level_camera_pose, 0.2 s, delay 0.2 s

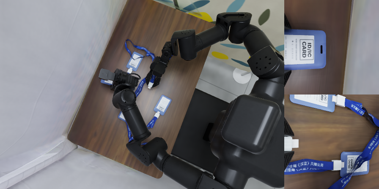R 48 1055 173, -25 81 -52, -90 -1 43, 25. L -167 1069 195, -36 93 10, 27 0 96, 66. Camera 1110, 0 99 10, 100 0 0
R512764293475581448410499543025 L458767299464593510527500596066

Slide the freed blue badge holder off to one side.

R512769293474581448410499543000 L458772299465593509528501596025
